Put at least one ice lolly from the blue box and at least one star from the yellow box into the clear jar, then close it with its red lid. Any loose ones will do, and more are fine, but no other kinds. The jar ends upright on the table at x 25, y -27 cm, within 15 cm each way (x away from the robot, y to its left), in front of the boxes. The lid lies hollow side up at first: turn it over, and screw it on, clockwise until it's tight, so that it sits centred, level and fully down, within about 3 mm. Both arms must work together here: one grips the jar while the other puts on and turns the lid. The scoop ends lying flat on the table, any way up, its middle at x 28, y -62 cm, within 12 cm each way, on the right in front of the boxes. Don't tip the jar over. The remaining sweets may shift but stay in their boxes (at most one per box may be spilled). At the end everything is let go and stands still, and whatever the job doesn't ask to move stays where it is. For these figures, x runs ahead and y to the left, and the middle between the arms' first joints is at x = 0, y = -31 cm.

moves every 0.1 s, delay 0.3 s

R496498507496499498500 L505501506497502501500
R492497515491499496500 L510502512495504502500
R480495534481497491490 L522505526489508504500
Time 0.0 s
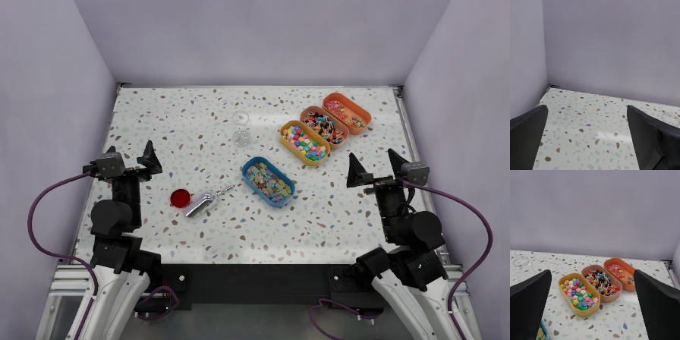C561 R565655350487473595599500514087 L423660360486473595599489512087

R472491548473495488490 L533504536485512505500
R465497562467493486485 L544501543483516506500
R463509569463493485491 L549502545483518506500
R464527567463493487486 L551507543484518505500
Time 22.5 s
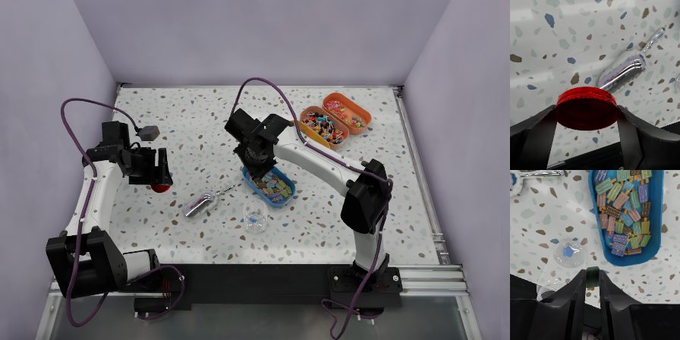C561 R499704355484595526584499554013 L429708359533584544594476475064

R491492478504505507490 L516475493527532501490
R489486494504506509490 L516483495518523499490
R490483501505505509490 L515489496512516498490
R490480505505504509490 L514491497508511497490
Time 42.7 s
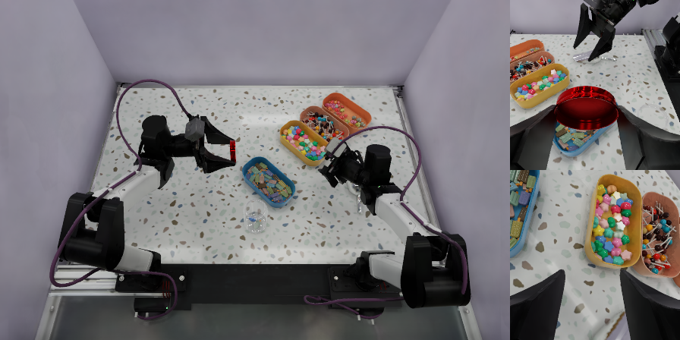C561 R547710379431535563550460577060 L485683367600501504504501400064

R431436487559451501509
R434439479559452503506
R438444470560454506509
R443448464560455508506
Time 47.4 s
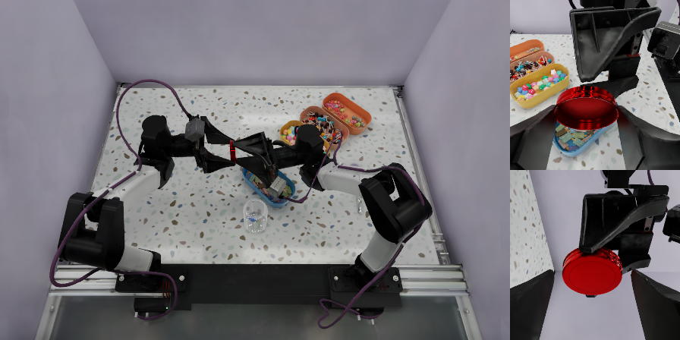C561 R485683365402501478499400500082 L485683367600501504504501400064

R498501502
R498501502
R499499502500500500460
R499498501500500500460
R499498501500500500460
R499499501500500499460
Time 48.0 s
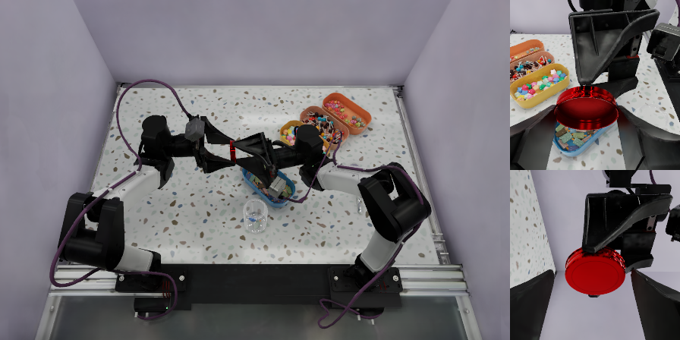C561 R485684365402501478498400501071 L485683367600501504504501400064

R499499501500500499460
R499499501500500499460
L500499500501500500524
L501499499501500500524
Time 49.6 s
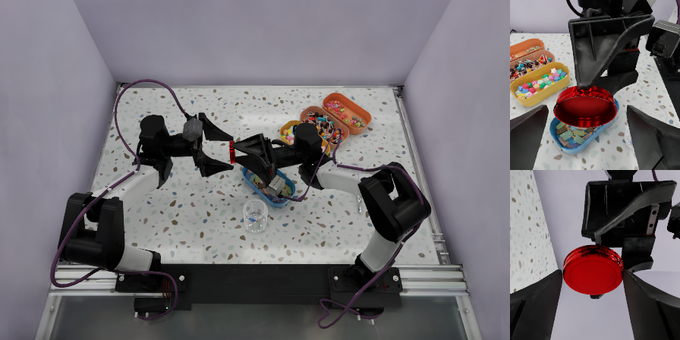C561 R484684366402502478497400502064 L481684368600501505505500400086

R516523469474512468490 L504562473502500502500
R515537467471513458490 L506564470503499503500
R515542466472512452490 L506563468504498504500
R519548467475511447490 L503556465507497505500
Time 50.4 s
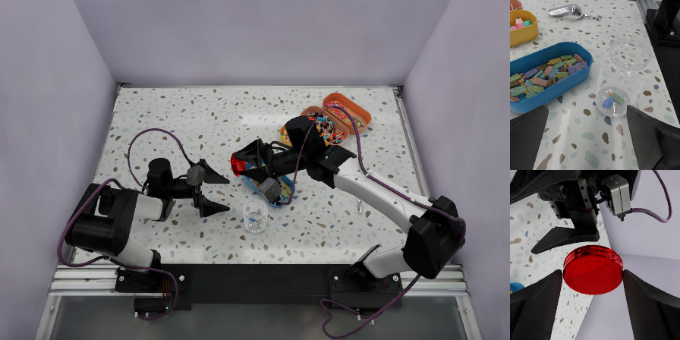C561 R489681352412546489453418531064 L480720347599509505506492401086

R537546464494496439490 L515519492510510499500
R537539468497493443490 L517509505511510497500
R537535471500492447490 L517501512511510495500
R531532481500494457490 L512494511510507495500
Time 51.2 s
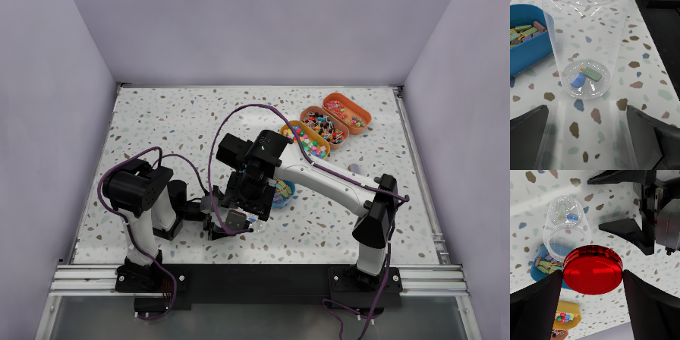C561 R494697337484597483404489525064 L485735339599513496496496400086

R507508498498502494490 L502495499503504497500
R506507497497501495490 L501496499502503498500
R506507497497501495490 L501497500
R506507496497502495490
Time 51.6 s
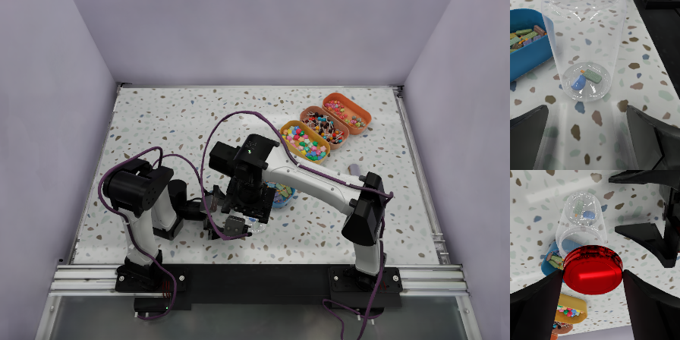C561 R495700337492598484403496524064 L485735338599512494494498400086

R505507496497501495490
R505507496497501496490
R503505497497501497490
R502503498
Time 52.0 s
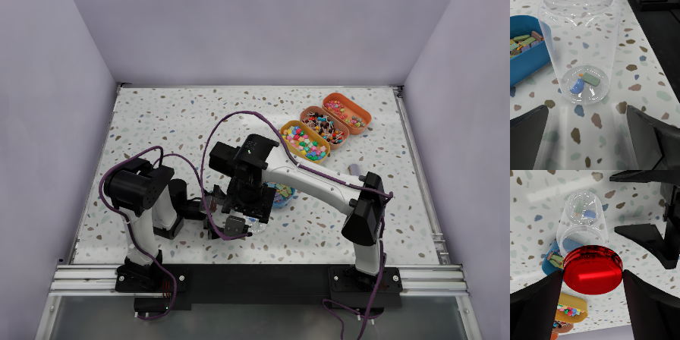C561 R496700337493598484403497525064 L486734338599511492492499400086

R501501498
hold
hold
hold
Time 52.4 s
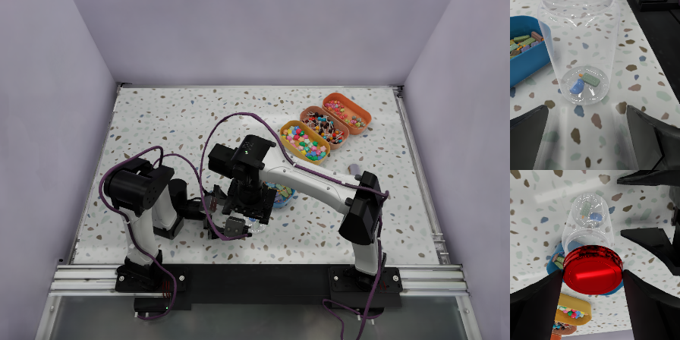C561 R497702337496598482403501525064 L486734338599511492492499400086

hold
hold
hold
hold
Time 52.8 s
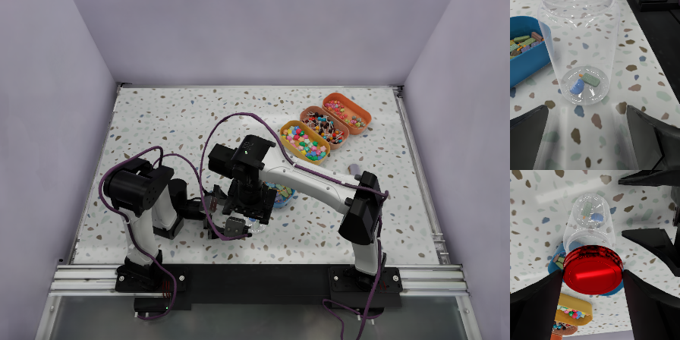C561 R497702337496598482403501525064 L486734338599511492492499400086

hold
hold
hold
R500501500501500500505 L505503502500503499500
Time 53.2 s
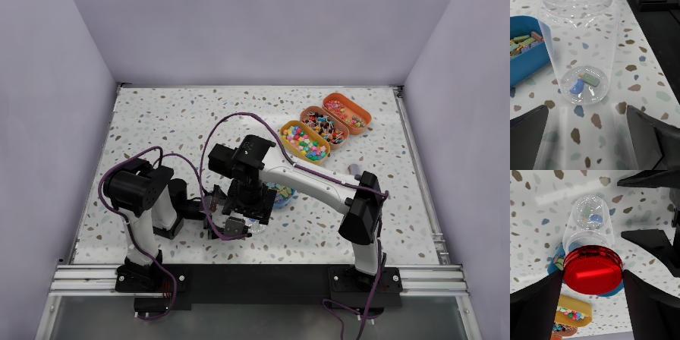C561 R497702336496598481403501525064 L486734338599511492492499400086

R501502500 L511505504500506499500
R502505500 L520509503500512497500
R503507501 L527513497498518497500
R504509500500501500500 L529515490497522496500
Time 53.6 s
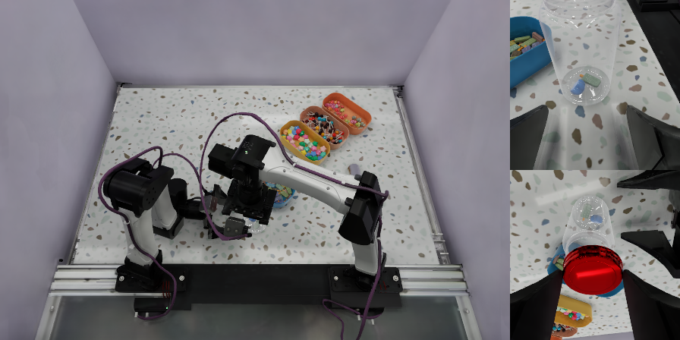C561 R497701336496598481403500525064 L487734340599510492492500400086

R505509500 L529512487496524495500
R504506500 L522510485495521496500
R503504499 L517508484495518497500
R502500499 L508504486496512499500
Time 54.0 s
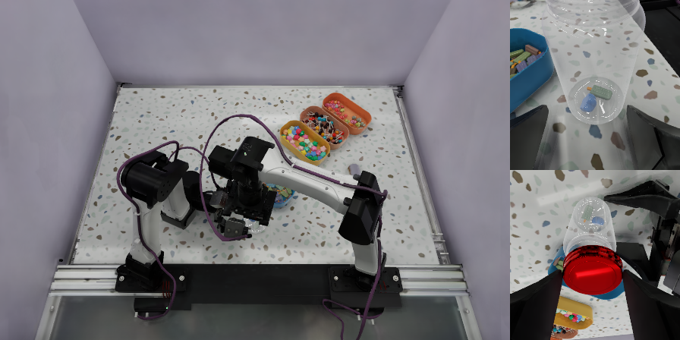C561 R497704336497598481403502525064 L496737342597507475474503403086

R502498499 L503502488497508499500
R502496499 L499504490496505501500
R503495499 L498504492496504501500
R503495499 L498504493496503501500
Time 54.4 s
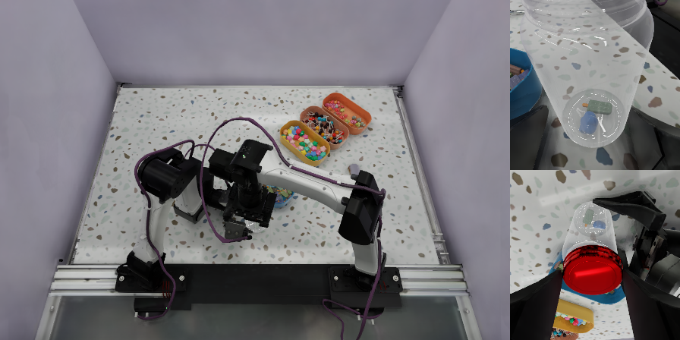C561 R497706336498598480403503525064 L501738340593503462462503407086

R503495499 L498503493497503500500
R502495499 L499503494498502500500
R501496500 L499503496
L499502497499501501495
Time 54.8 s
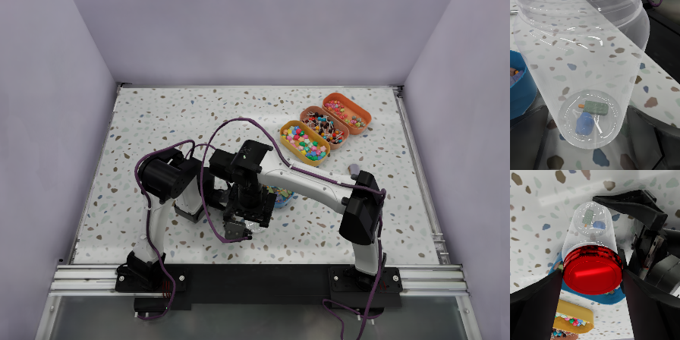C561 R498706336497598481403502526064 L501738339592503461461501408086

L500500498499500500495
R500502500 L500500499499500500495
L500499500501500500490
L500500500500500500495
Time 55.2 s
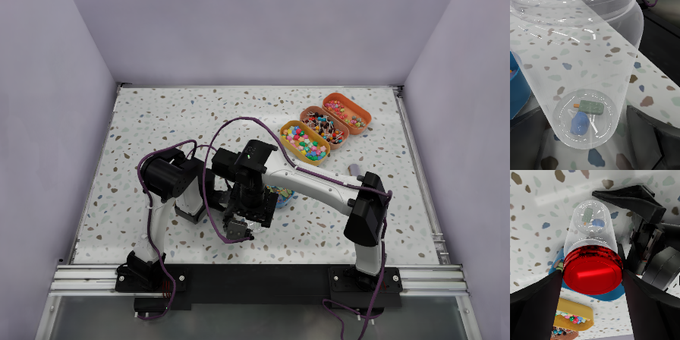C561 R498705336495598482403500526064 L500739337591503459459499409083

L500500500500500501490
L500498501501499500490
L500498501501499500495
L500497501501499499490
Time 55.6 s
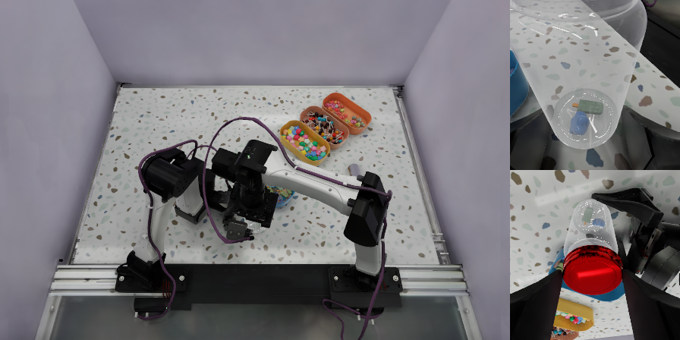C561 R498705336495598482403500526064 L500740337591503459459498409075

L500497501501499499495
L500498501501499499495
L500500500500500500495
L499501499499500501505
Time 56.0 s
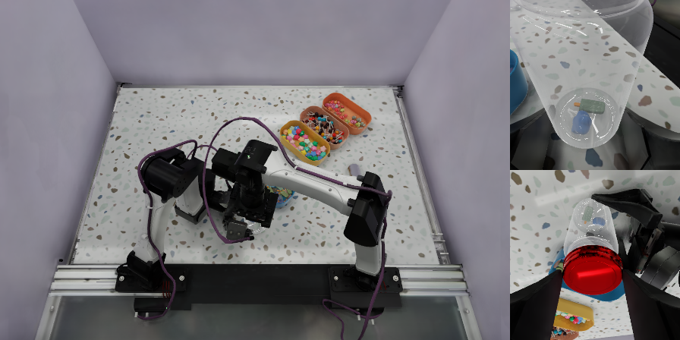C561 R498705336495598482403500526064 L501739337591502459459499409071

L499502499
L499502499
hold
hold
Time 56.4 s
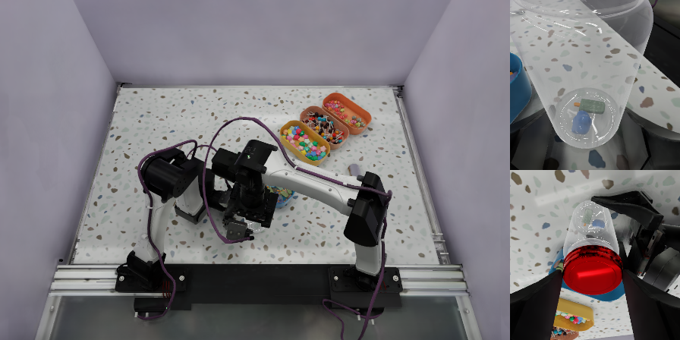C561 R498705336495598482403500526064 L501739337591502459459499409071

hold
hold
hold
hold
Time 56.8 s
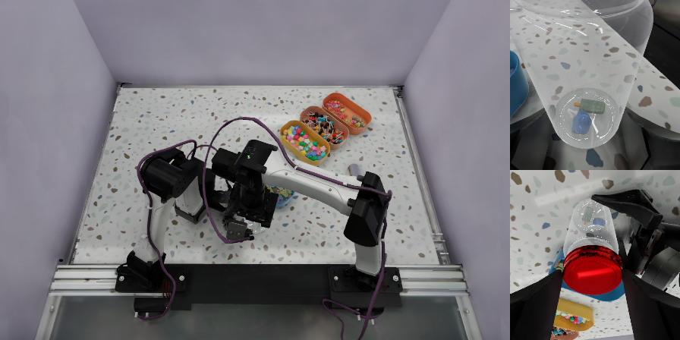C561 R498705336495598482403500526064 L500739337591503459459499409071

hold
R501502500500500499490
R501503500
R501506500
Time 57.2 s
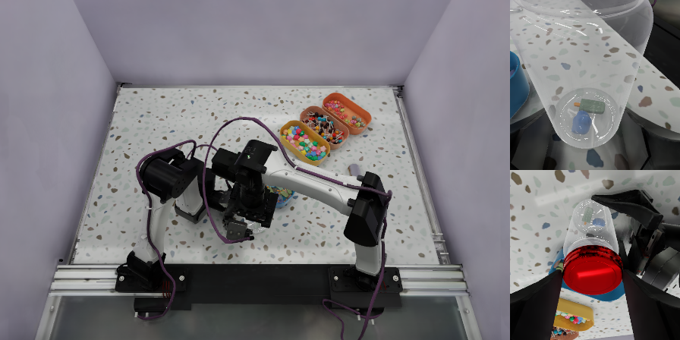C561 R498705336495598482403500526064 L500739337591503459459499409071

R502508500
R502511500
R501512501
R499512501
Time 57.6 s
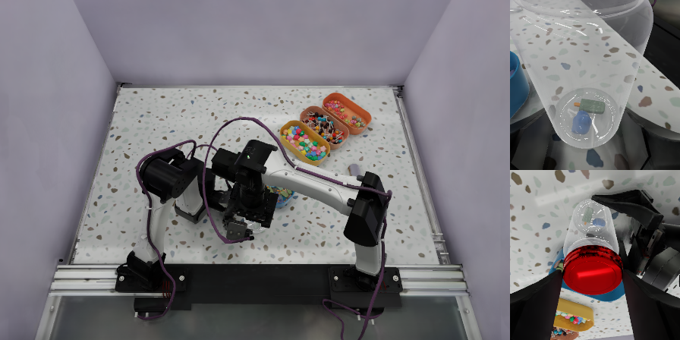C561 R498705335496598481403501526064 L500739337591503459459499409071

R500513500 L501499502
R500510500 L501499502
R500510500 L501498502
R500509499 L501498503503500498500
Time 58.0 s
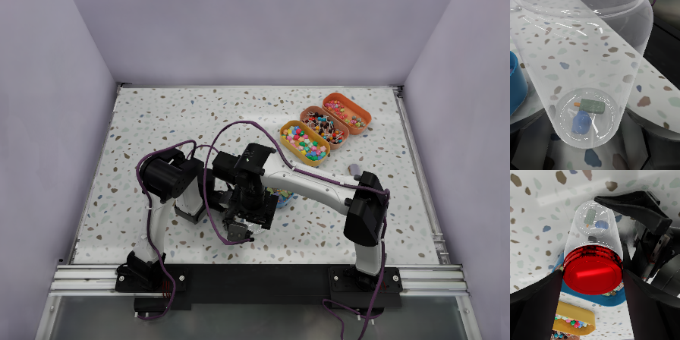C561 R498709336496598481403501526064 L500740337591503459459497409071

R500509499 L501498503503500498500
R500509499 L501498503503500498500
R500509499 L501498502
R500509499 L501498502
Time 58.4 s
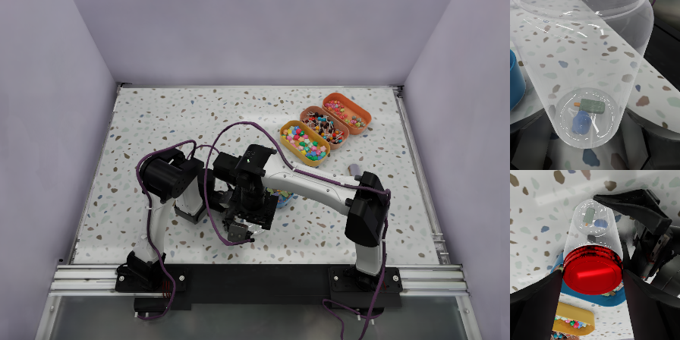C561 R498709336496598482403500526064 L500740337591503459459497409071

R500509499 L501497502
R500508499 L501497502
R500508499 L501498501
R500509499 L501498501
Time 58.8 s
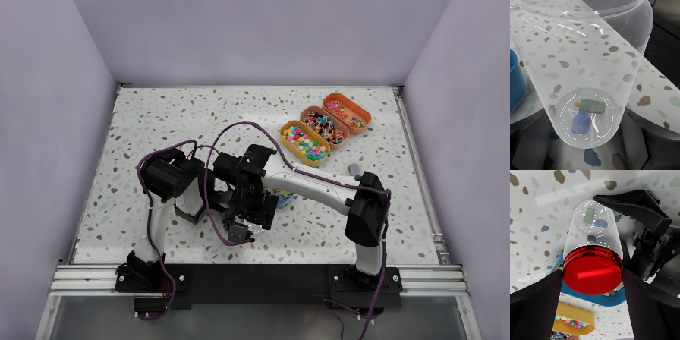C561 R499709336496598482403500526064 L500740337591503459459497409071

R500509499
R500509499
R500509499
R499509499
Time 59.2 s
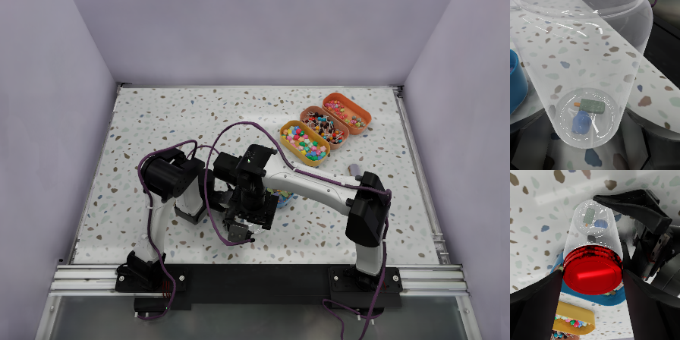C561 R499709336496598482403500526064 L500740337591503460460498409071

R498509499499518500490
R496509500498536500490
R496509502498553500490
R496510504498562500490
R497510506497566500490
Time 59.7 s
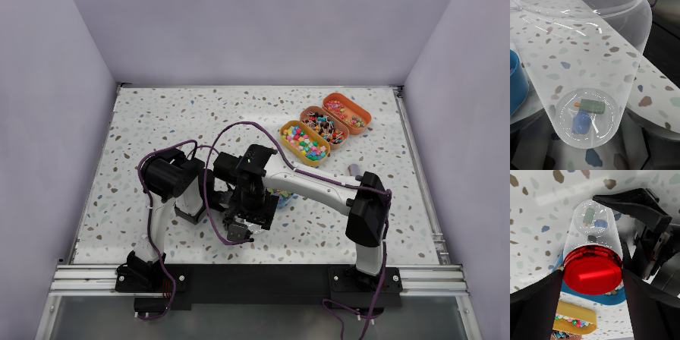C561 R499709336494598483407500536064 L500739337591503460460499409071

R498508508498567500490 L499501498
R500508509498568499490 L499502498497500502500
R501508510498569499490 L499502498
R501508510499570498490 L499502498
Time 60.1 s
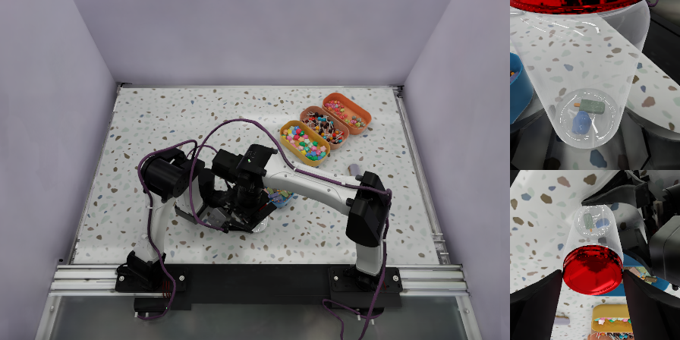C561 R498709336485598488441501580064 L501739338591502459459501409071

R501508511500570498490 L499501498
R503507511500572497490
R504507511499572497490
R505507510499572497490
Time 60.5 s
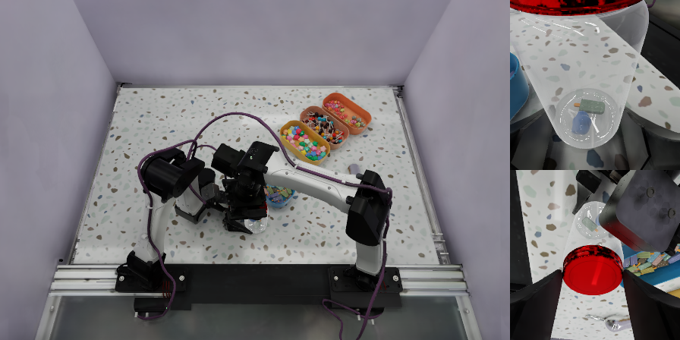C561 R497709337480598497498503600064 L500739337591502458458499409071

R505507510499572497490
R506507509500572497490
R507506508500573497490
R508506508500575497490 L501500502
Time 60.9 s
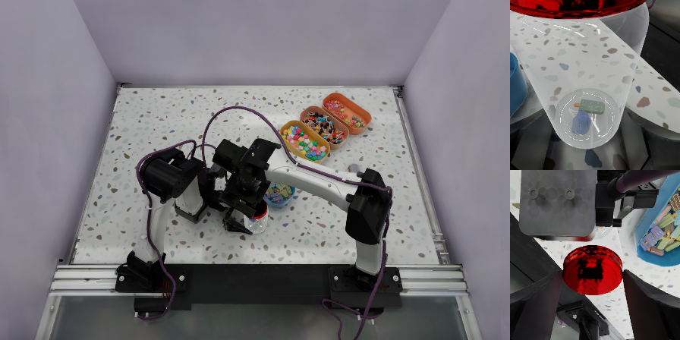C561 R497710339483598507557504582064 L500739337591502458458497409071

R508506508500577498490 L501501503
R506505508500559499490 L500501503
R503505506501539499490 L500501502
R501505507502525499490 L500501502
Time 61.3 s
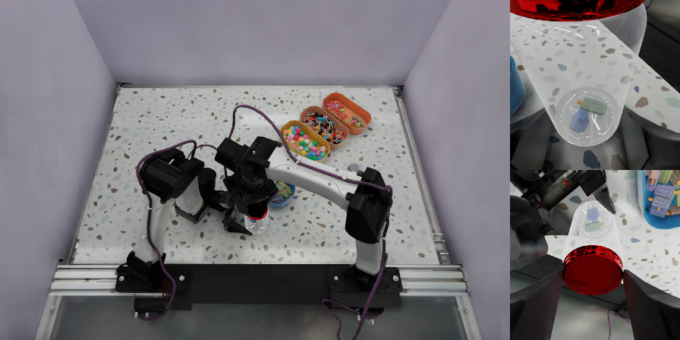C561 R499710339493599513594502534064 L500739337590502457457499409070

R500505507502517500490 L500502501
R498504507503511500490 L500502501
R497504507503508501490
R497504507503506501490
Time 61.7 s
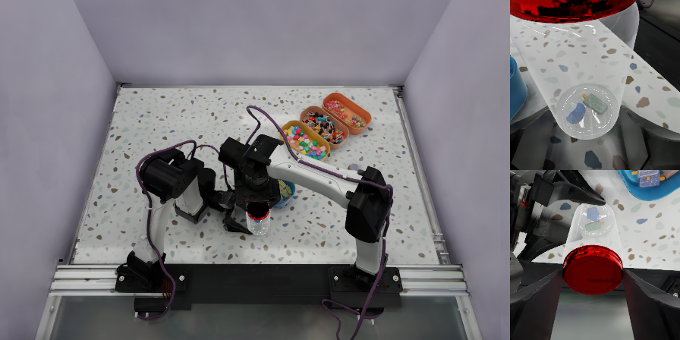C561 R500710339499599513600500507064 L500739337591502458458500409070

R497504507503504501490
R496504507503503501490
R496504507503502501490
R496504507503501501490
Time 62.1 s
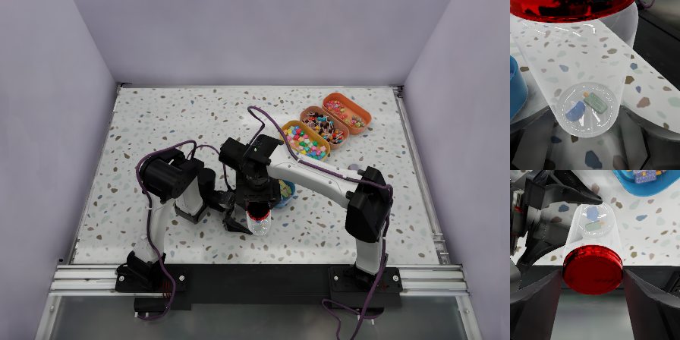C561 R500710339501599513600499502064 L500739337591502458458500409070

R496504507
R496504507
R497503505 L499501500499499501518
R498502503 L499501500499498501518
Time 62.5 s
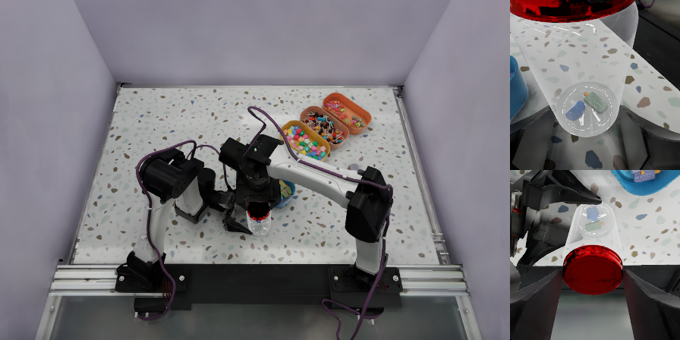C561 R500710339501599513600499501064 L500739337591502458458500409070

R498501501502500501522 L491496501499493502515
R499500500503497501522 L482492498499491502500
R500496500503496501518 L472487498499485503500
R503489499503494501500 L467484500501482503500
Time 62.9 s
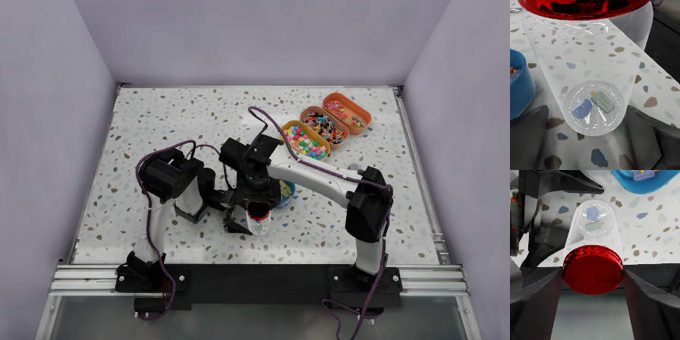C561 R500710339501599514600500496067 L501739339593504463463500407087

R505475498504493504500 L464487497501480504500
R507463497505493506500 L464490495501479505500
R508457496506493508500 L471495493500483504500
R507453496506493509500 L477500492499487504500
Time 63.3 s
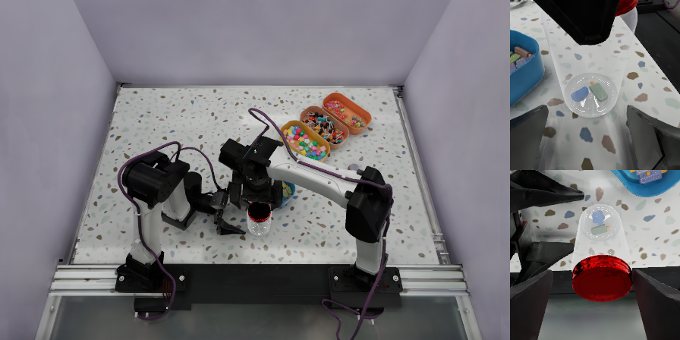C561 R499712340499599515600502494085 L491734339598508483483499401087

R507461496505493507500 L488503493498494502500
R507471497503493504500 L494503494
R506478497502493502500 L498503494
R506480496502493501500 L499502493499503500500
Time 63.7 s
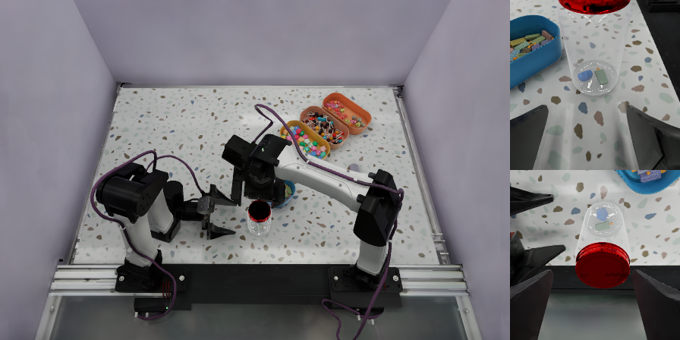C561 R499705340492598519599509494085 L483732339599513502502501400087

R505480496502492501500 L499502492499503500500
R505480496502492501500 L499502491499504499500
R504482496502493502500 L499502491498504499500
R504487496501493501500 L500501492498504499500
